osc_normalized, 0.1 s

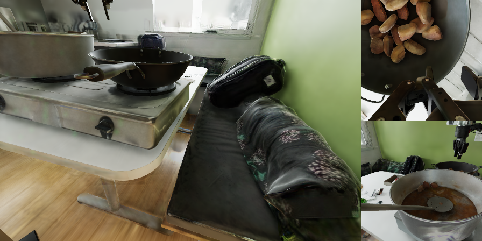R 552 65 329, 12 -8 -99, -83 54 -14, 46. Camera 259 -478 287, 71 50 -50, 60 -80 5

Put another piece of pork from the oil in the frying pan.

[0.002, 0.093, 0.025, -0.012, -0.018, -0.019, -0.03]
